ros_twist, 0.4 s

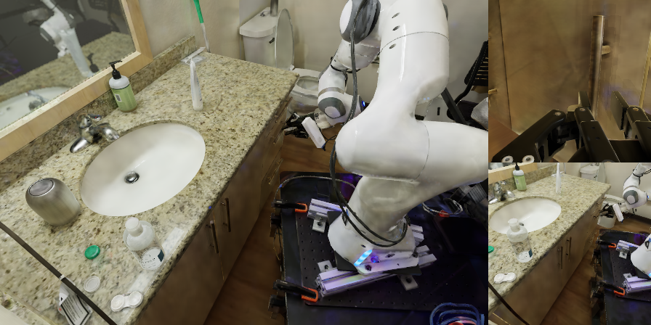R 598 138 -183, 28 73 -62, 23 58 78, 28. Camera -356 276 608, 68 4 -73, 6 -100 0

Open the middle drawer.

twist: {linear: {x: 0.010, y: 0.019, z: -0.014}, angular: {x: 0.01, y: 0.00, z: 0.00}}
gripper: {position: 0.028}
